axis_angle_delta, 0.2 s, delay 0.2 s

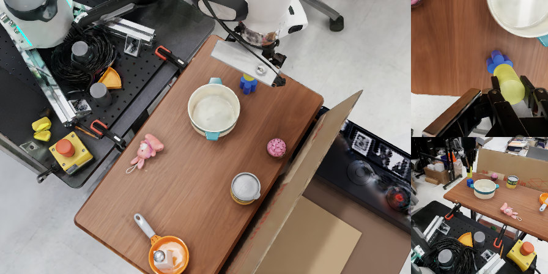R 522 190 112, 0 0 -100, -98 -17 0, 30. Camera 733 -250 1041, -19 24 -95, 78 62 0

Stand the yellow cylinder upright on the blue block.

position: 0.5 0.1 -1.7; rotation: 0.69 0.66 -0.30 0.1; gripper: 0.0
